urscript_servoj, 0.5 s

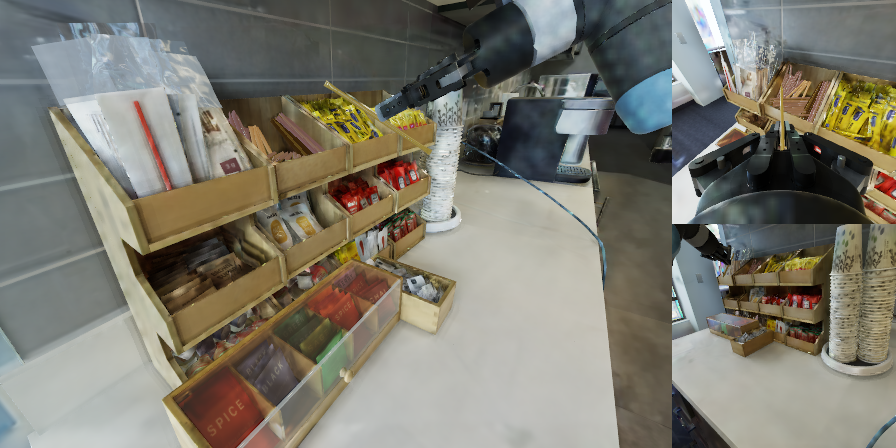R joints -193 -97 112 -160 -52 -24, 596 150 373, 77 45 -46, 50 -87 0, 7. Camera 398 519 400, 57 -71 -42, -79 -62 -3
servoj([-3.3765, -1.6875, 1.9588, -2.7894, -0.9117, -0.4111])
rq_move(235)

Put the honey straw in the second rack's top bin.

servoj([-3.3340, -1.5604, 1.8147, -2.8056, -0.9399, -0.3727])
